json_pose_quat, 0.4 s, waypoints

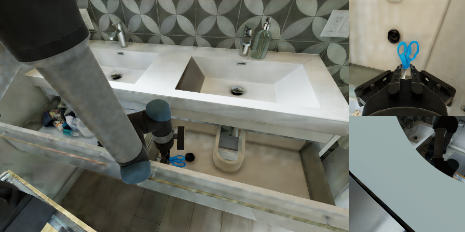R 380 -318 -196, 0 0 -100, -97 -25 0, 23. Camera 28 -505 445, 66 26 -70, 30 -95 -6
{"arm": {"position": [0.380, -0.318, -0.196], "rotation": [0.001, -0.789, 0.614, -0.001], "gripper": 0.023}}

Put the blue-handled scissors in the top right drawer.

{"arm": {"position": [0.380, -0.318, -0.246], "rotation": [0.001, -0.789, 0.615, 0.001], "gripper": 0.000}}
